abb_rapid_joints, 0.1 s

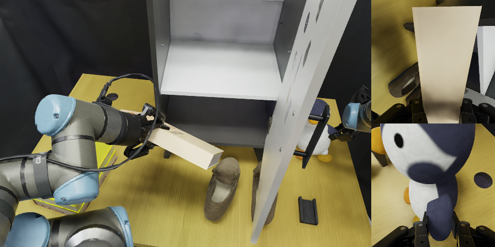R joints -96 -127 -107 -26 119 -70, 617 -420 103, 21 49 -85, 91 -41 -1, 35. L joints -70 -39 -155 -51 49 -47, 321 142 329, 55 -48 -68, 62 -31 72, 42. Camera -198 7 926, 69 9 -72, 14 -99 1
T_ROB_R: MoveAbsJ [-96.3,-126.9,-107.4,-26.3,119.4,-70.0], vmax, fine, tool0;
T_ROB_R: g_MoveTo 35.4;
T_ROB_L: MoveAbsJ [-69.7,-39.2,-154.8,-51.3,49.5,-47.0], vmax, fine, tool0;
T_ROB_L: g_MoveTo 42.4;

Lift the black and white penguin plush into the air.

T_ROB_R: g_MoveTo 0.0;
T_ROB_L: MoveAbsJ [-84.4,-43.6,-155.9,-28.1,57.4,-69.0], vmax, fine, tool0;
T_ROB_L: g_MoveTo 4.0;
